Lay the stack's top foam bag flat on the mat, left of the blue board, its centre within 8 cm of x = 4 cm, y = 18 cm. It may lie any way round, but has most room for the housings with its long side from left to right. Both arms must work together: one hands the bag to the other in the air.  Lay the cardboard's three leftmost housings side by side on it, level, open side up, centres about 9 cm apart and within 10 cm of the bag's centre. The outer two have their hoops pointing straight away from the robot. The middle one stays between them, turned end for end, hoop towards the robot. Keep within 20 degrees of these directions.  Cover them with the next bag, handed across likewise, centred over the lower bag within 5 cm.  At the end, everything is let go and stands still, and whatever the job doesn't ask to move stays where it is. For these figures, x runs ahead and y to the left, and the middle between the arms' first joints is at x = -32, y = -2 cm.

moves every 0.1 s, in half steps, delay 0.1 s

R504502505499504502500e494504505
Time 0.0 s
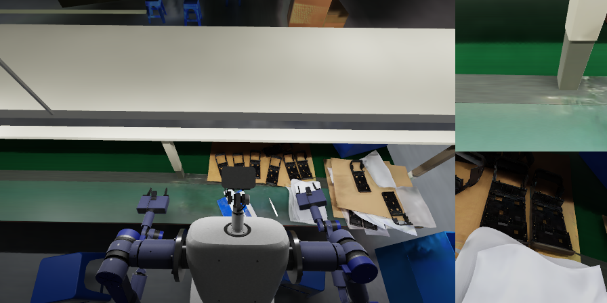C559 R619813378503538593595469509082e633790226 L402800368501538593600501498083e402783213

R511510512495512511500e480516518 L497500498
R522514525491522523500e462528537 L497500498
R526516535487530532500e446538557
R526516543485538539500e434542574
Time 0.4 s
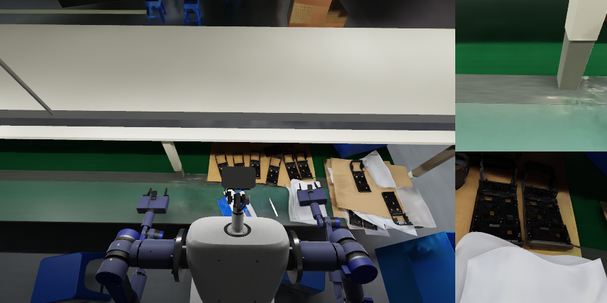C559 R624815384511544589599484496082e626795233 L402800368501538593600501498083e402783213

R519514543486542544500e426540585
R509512540486542549500e424534591
R498508535487542550500e425526594
R485504529488538545500e428516589
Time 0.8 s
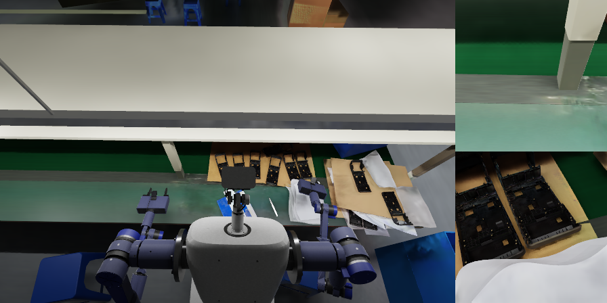C559 R627817393520559578591518464082e612802251 L402800368501538593600501498083e402783213

R477502523489532541500e440508580
R476498517492524533500e455504561
R483498510495512518500e470500535
R492502501498504506500e486500512
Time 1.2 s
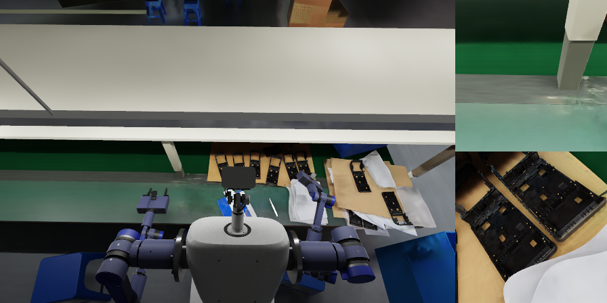C559 R624817397518568571577535447082e602804265 L402800368501538593600501498083e402783213

R494504498
R495504497
R495504497
R497506498
R497506498
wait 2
R509506504495506504500e496500517
R536522515488522514500e486498556
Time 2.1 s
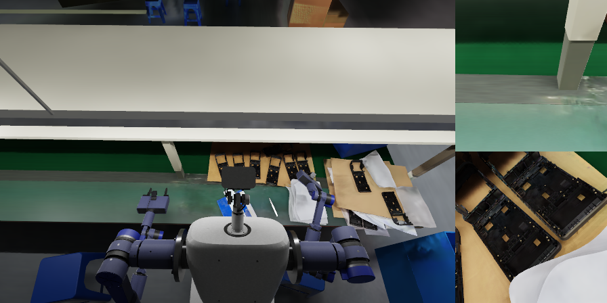C559 R625818397519570569575535444082e600803271 L402800368501538593600501498083e402783213

R557534527481542528500e473494598
R557538530474556541500e466482632
R535532530471560548500e462466649
R503520524471558553500e462452646
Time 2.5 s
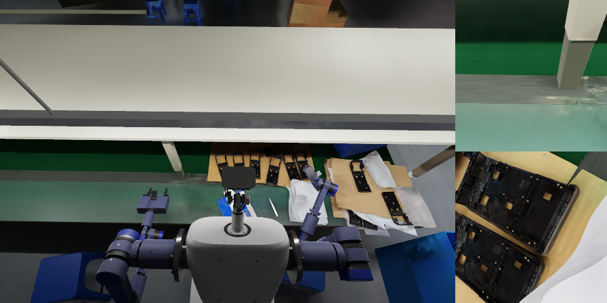C559 R636827402519587546535538414082e594799292 L402800368501538593600501498083e402783213

R474506521472552551500e465444631
R460494516476538542500e472448603
R468490512485520526500e484464562
R488494506494506508500e494486523
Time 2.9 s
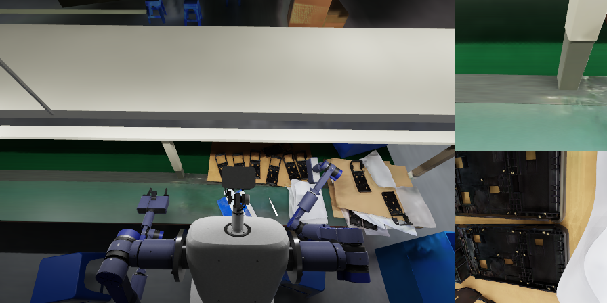C559 R630827405502596527498527404082e589791313 L402800368501538593600501498083e402783213

hold
hold
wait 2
R500510507
R499518512
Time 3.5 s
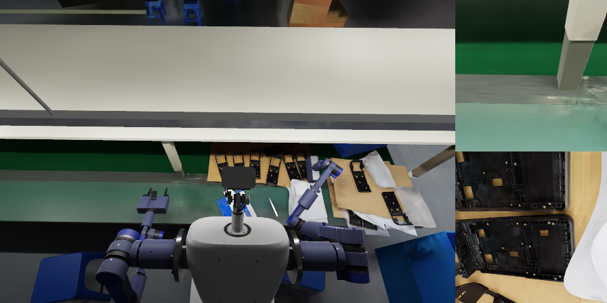C559 R630828406501597526498526403082e588789316 L402800368501538593600501498083e402783213

R500520514
R501520516
R501518513
R500518510
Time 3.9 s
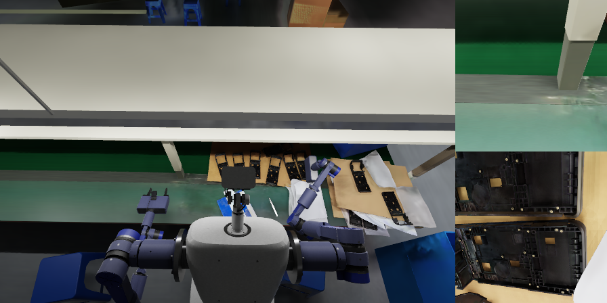C559 R630833408501597526498526403082e589789316 L402800368501538593600501498083e402783213

R500520507
R499520504
R499520502
R502520501
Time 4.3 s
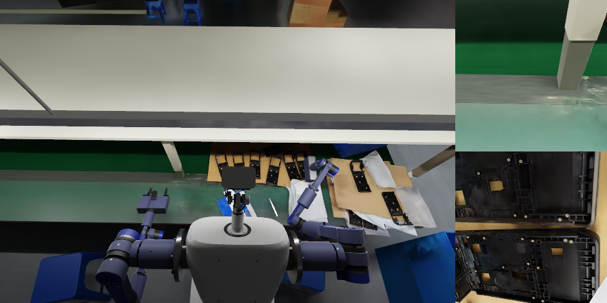C559 R630836410501597526498526403082e589789316 L402800368501538593600501498083e402783213

R501512488
R500504476
R499500473
R498500474
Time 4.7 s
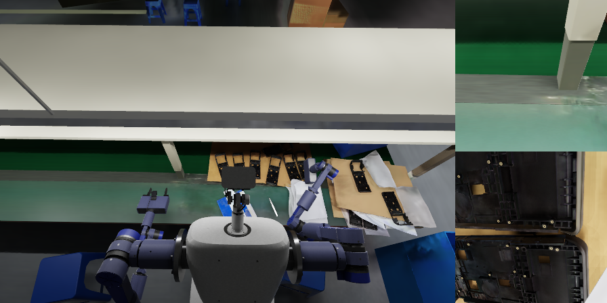C559 R630838406501597526497526403082e588791313 L402800368501538593600501498083e402783213

R500502476
R501502474
R499500473
R498500474
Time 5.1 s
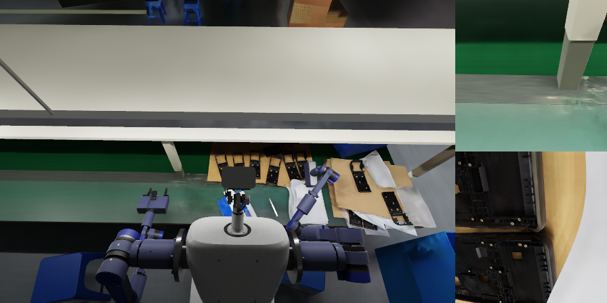C559 R630838401501597526497526403082e587793309 L402800368501538593600501498083e402783213

R498502474
R499502473
R499502473
R501500474
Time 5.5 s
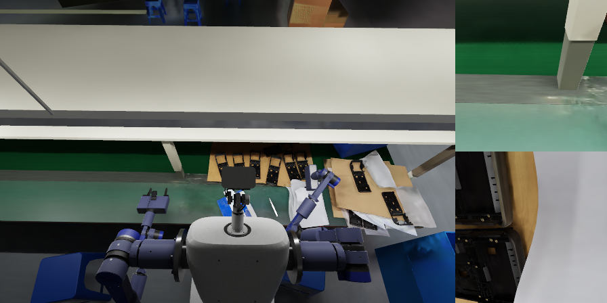C559 R630838395501597526497526403082e586794305 L402800368501538593600501498083e402783213

R500500476
R499500477
R499502484
R499492494
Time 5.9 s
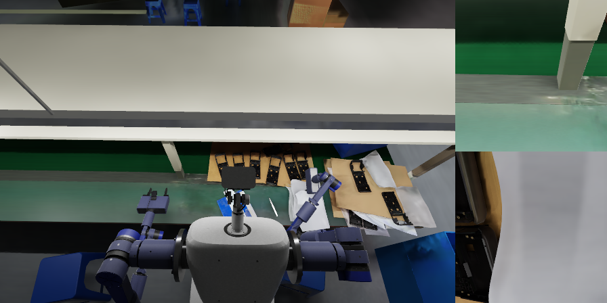C559 R630838391501597526497526403082e585795302 L402800368501538593600501498083e402783213

R500478500
R500476503
R500476503
R500476503
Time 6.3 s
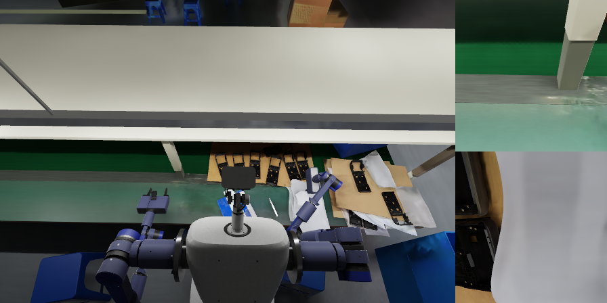C559 R629834390501597526497526403082e585795303 L402800368501538593600501498083e402783213

R500476503
R500476503
R500476503
R500486503
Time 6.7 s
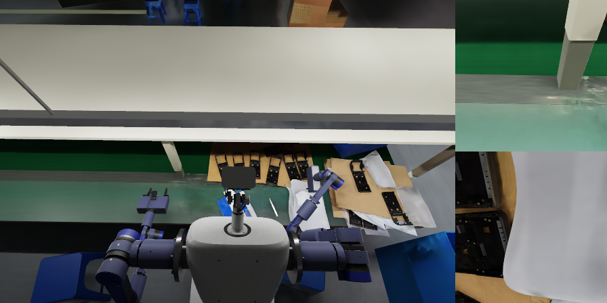C559 R629829391501597526497526403082e585794305 L402800368501538593600501498083e402783213

R500496503
hold
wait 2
R501502498503500500500e499504492
R503504495511498498500e497512469
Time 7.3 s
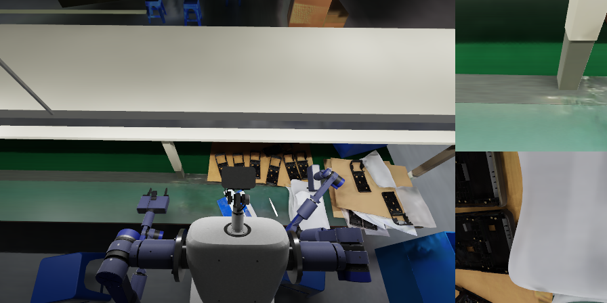C559 R629828391501596527497527404082e585795303 L402800368501538593600501498083e402783213

R504508491519494497500e497522442
R504504483528490495500e495526416
R503494478535488492500e494528393
R501480471538490490500e492524378
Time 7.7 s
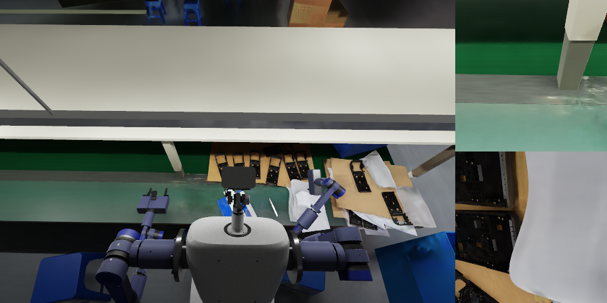C559 R630827389503588547505547412082e584799287 L402800368501538593600501498083e402783213

R495464462540490489500e492516368
R490448459540490489500e492506368
R485436458537490489500e493496373
R481432457534492490500e494488386
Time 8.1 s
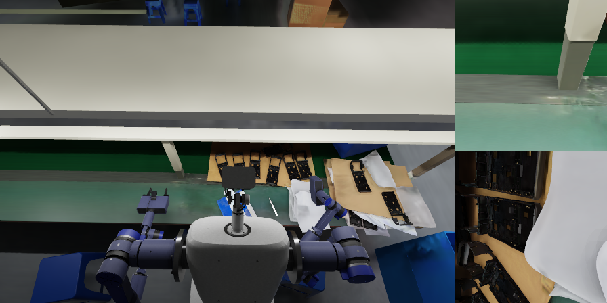C559 R628815381505570572517570431082e583801262 L402800368501538593600501498083e402783213

R480436462527494492500e494484401
R482448470521494495500e498486430
R488470482512496496500e498490457
R496492492e499496484
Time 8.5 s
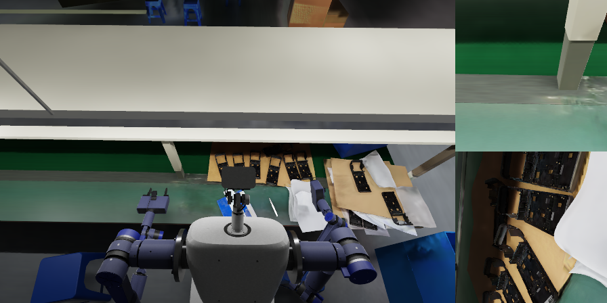C559 R625804375505557582523579444082e582799246 L402800368501538593600501498083e402783213

hold
hold
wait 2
R500506493e502498490
R495522472498500503500e504490459
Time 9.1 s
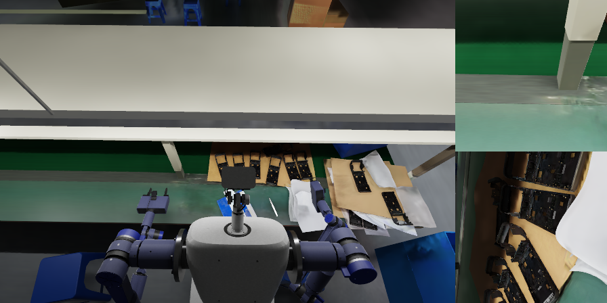C559 R625805374505556582523580444082e583797241 L402800368501538593600501498083e402783213

R487542445495500507500e509476421
R484558421496500509500e514458385
R483566398495500511500e516438365
R484568379491504513500e519418357
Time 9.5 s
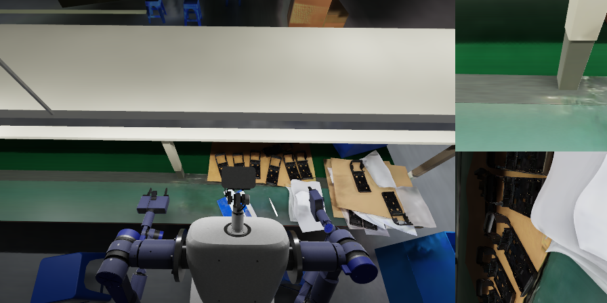C559 R622815358501558581518580442082e585788221 L402800368501538593600501498083e402783213

R488564367490508515500e519400360
R496554363490510515500e517388373
R502542367488514514500e518386390
R505532384486514512500e517396417
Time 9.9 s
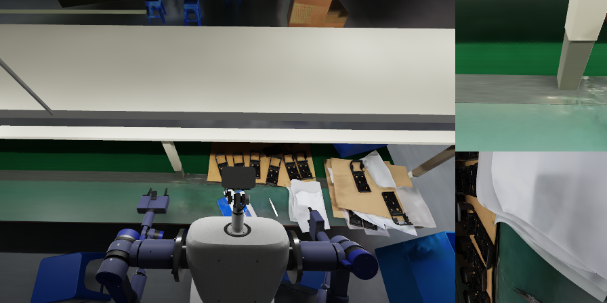C559 R621826330501564577505576436082e588768196 L402800368501538593600501498083e402783213

R505522409490510510500e514418441
R504512445495506504500e507446466
R500504478e502480487
hold
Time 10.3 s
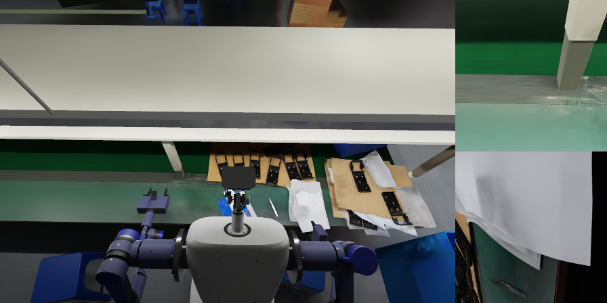C559 R621829318502568573498573432082e590755186 L402800368501538593600501498083e402783213

hold
hold
hold
R503508495512500501460
R506516487524500500460
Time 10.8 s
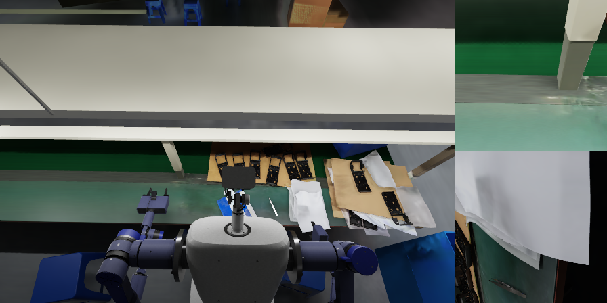C559 R622829318502564576499577436069e604752186 L402800368501538593600501498083e402783213

R505522479526500501461
R502526480525500503477
R502524477530496499490e773478612
R500518478532492496500e640506590
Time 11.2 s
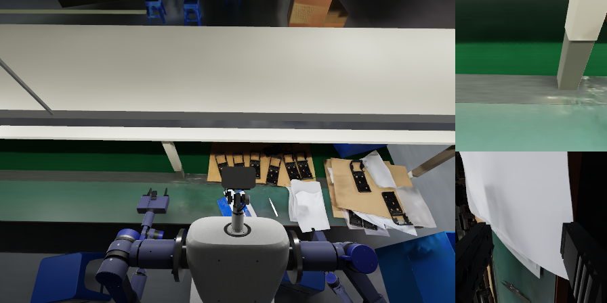C559 R624834314504548588496588452032e648745190 L402800368501538593600501498083e402783213

R499518487529494496500
R502520494530498499500
R502520504530500499500
R500520510530500499500
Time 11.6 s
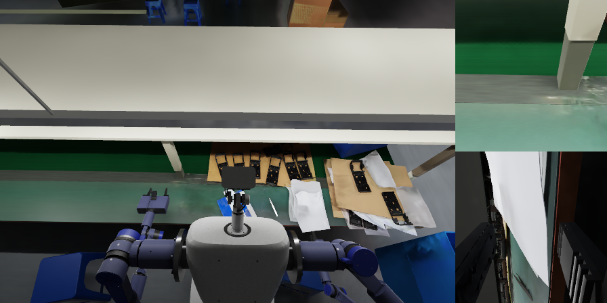C559 R624838312503527596499596473030e660752202 L402800368501538593600501498083e402783213

R500516514528500498500
R497514518523500499500
R498508520513500499500
R500504524
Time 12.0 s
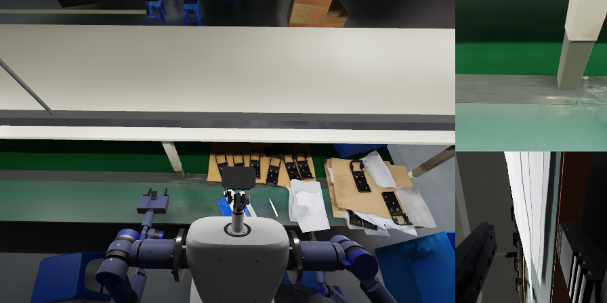C559 R625842315503511599500599489030e656761206 L402800368501538593600501498083e402783213

R500502524
R501500523
R501500523
R500500524
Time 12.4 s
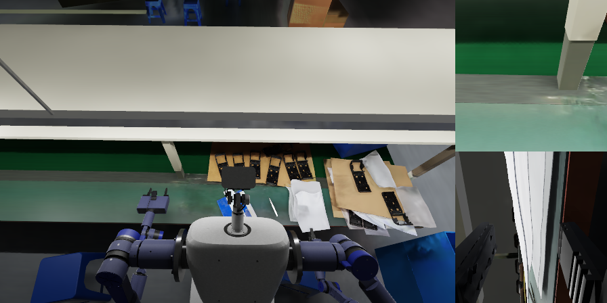C559 R624842320503511599499599489030e655764208 L402800368501538593600501498083e402783213

R501500523
R501500523
R501500513500500500470
R499500504500500500470
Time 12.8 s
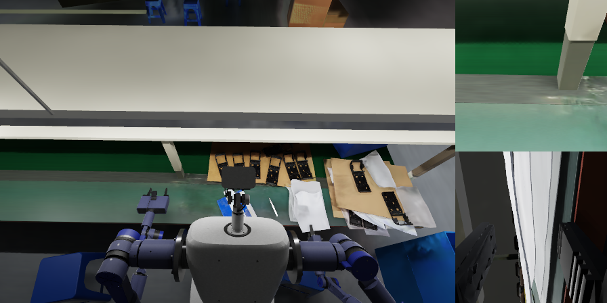C559 R625842324503511599499599489017e655765210 L402800368501538593600501498083e402783213

R499500502500500500483
R500500500500500500489
R500500500500500500489
R500502500500500500489
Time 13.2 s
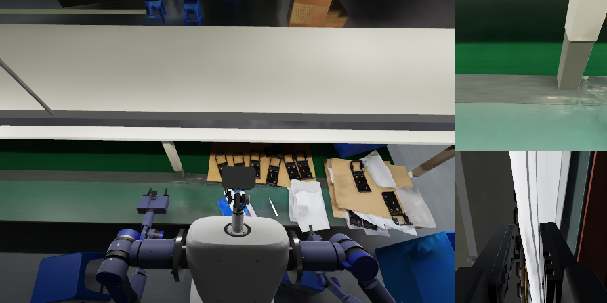C559 R624841325503510599500600490012e656765210 L402800368501538593600501498083e402783213

R500488500503500500490
R500476500504500501490
R500486500
R500484500503500500490
R500474500504500501491
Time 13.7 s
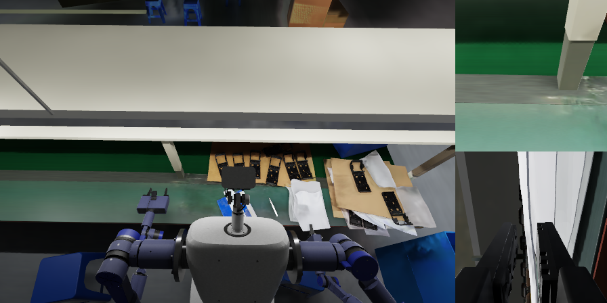C559 R624838325503508600500600492009e656764209 L402800368501538593600501498083e402783213

R501484498503500500491
R501484498
R500476500504500501491
R500486500
